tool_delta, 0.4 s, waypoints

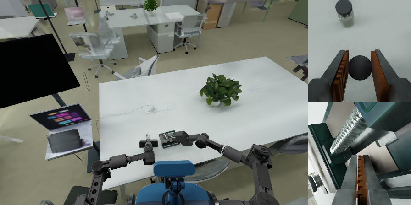R 160 1097 561, -64 71 30, 64 71 -30, 0. L -46 1080 537, -2 82 58, 100 0 3, 18. Camera 1137, 0 75 67, 100 0 0

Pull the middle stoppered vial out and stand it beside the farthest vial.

R500500500 L497500502500500500482
